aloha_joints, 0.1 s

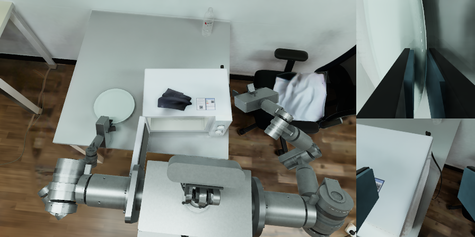R joints 146 -78 37 112 28 -91 -135, 491 -198 130, 66 35 -66, 42 -91 -6, 71. L joints 87 61 -46 -67 47 22 -4, 409 477 -224, 77 1 -64, -64 0 -77, 8. Camera -37 54 1063, 37 2 -93, 10 -100 2
[1.516, 1.059, -0.799, -1.172, 0.814, 0.383, -0.074, 0.10, 2.554, -1.364, 0.641, 1.953, 0.488, -1.588, -2.350, 0.87]

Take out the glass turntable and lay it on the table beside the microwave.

[1.507, 1.048, -0.768, -1.162, 0.839, 0.386, -0.124, 0.20, 2.554, -1.364, 0.641, 1.953, 0.488, -1.588, -2.350, 0.88]
